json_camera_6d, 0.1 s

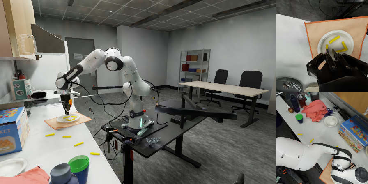R -603 179 1191, 0 98 20, 70 15 -70, 21. Camera 612, 0 -98 -21
{"arm": {"position": [-0.603, 0.179, 1.191], "rotation": [0.718, -0.137, 0.682, 0.696, 0.145, -0.703], "gripper": 0.021}}

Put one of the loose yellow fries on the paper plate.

{"arm": {"position": [-0.572, 0.169, 1.143], "rotation": [0.722, -0.144, 0.676, 0.691, 0.151, -0.706], "gripper": 0.021}}
